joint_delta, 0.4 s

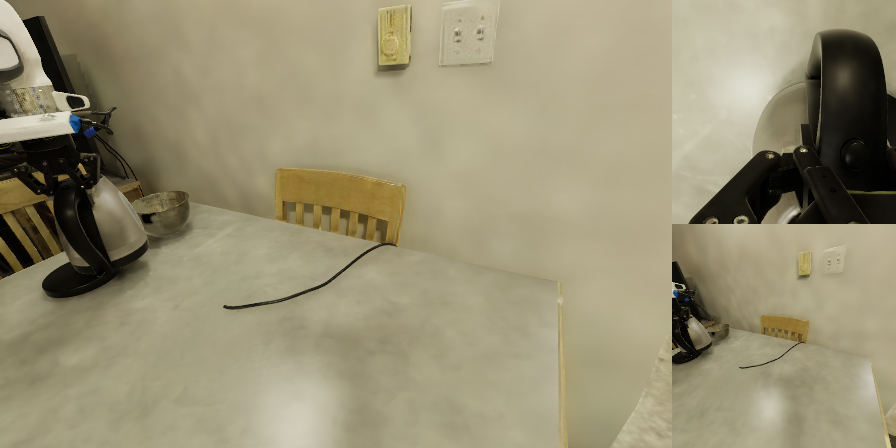R joints 28 18 1 -108 -2 127 -23, 547 306 215, 0 0 -100, -79 62 0, 39. Camera 286 -467 444, 75 47 -46, 50 -86 -7

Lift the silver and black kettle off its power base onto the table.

R460518483526509493438461
